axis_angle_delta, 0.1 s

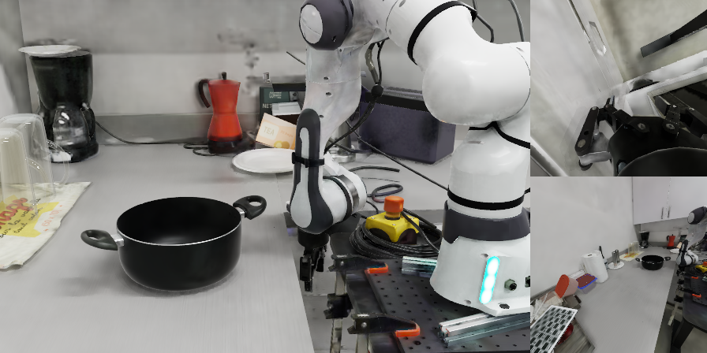R 195 -459 -156, -6 -10 -99, 41 90 -11, 88. Camera 392 891 577, -5 -95 -32, -100 6 0

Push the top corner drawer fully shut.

position: -0.2 -1.6 -0.5; rotation: 0.84 -0.54 -0.08 0.8; gripper: 8.8
